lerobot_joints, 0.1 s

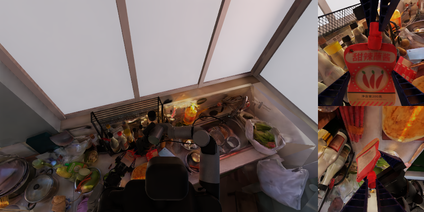R joints -121 -36 98 -94 -134 37 46, 309 165 264, -7 50 -86, -95 -31 -10, 16. L joints 39 40 -4 -130 -28 -14 54, 312 206 191, 87 -48 -11, -49 -81 -32, 80. Camera -50 6 1248, 62 -1 -79, -1 -100 1
{"right_j1.pos": -121.3, "right_j2.pos": -35.9, "right_j3.pos": 98.0, "right_j4.pos": -93.9, "right_j5.pos": -133.9, "right_j6.pos": 37.2, "right_j7.pos": 45.7, "right_grip.pos": 16, "left_j1.pos": 39.0, "left_j2.pos": 40.5, "left_j3.pos": -4.1, "left_j4.pos": -130.2, "left_j5.pos": -27.8, "left_j6.pos": -14.1, "left_j7.pos": 53.9, "left_grip.pos": 77}

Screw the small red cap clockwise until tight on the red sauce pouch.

{"right_j1.pos": -121.3, "right_j2.pos": -35.9, "right_j3.pos": 98.1, "right_j4.pos": -93.9, "right_j5.pos": -133.9, "right_j6.pos": 37.1, "right_j7.pos": 45.7, "right_grip.pos": 37, "left_j1.pos": 38.9, "left_j2.pos": 40.4, "left_j3.pos": -4.1, "left_j4.pos": -130.0, "left_j5.pos": -27.8, "left_j6.pos": -14.3, "left_j7.pos": 53.9, "left_grip.pos": 58}
